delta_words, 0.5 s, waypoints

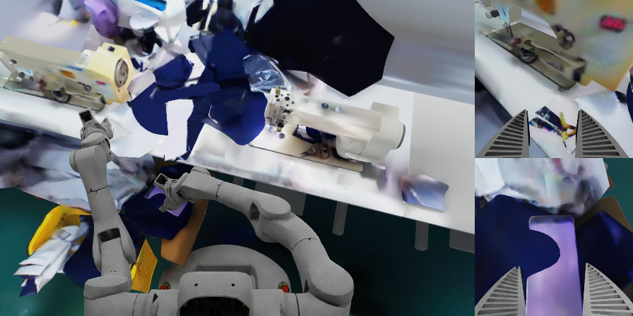R -256 1437 513, -35 92 20, 51 0 86, 89. L -514 1230 731, -34 68 65, 89 1 46, 73. Camera 1289, 1 90 44, 100 -1 0

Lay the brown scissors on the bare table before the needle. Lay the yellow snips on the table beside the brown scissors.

R right 44 up 143 away 8 tipaway 4 cw 1 tipleft 7 open 3 L right 1 up 2 away 2 ccw 1 open 1
